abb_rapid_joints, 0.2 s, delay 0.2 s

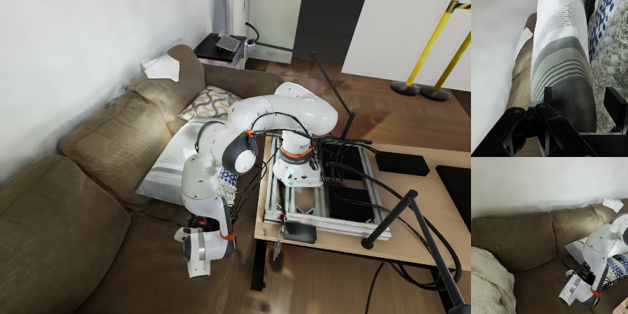R joints 43 77 11 -90 -68 74 70, 405 153 197, 35 -94 2, -19 -9 -98, 58. Camera 107 732 1105, 13 -69 -71, -98 -18 0
MoveAbsJ [42.8,77.0,11.0,-89.7,-68.0,73.7,69.7], vmax, fine, tool0;
g_MoveTo 57.6;

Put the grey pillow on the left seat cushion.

MoveAbsJ [42.1,75.2,11.1,-92.7,-68.0,75.4,70.9], vmax, fine, tool0;
g_MoveTo 0.0;
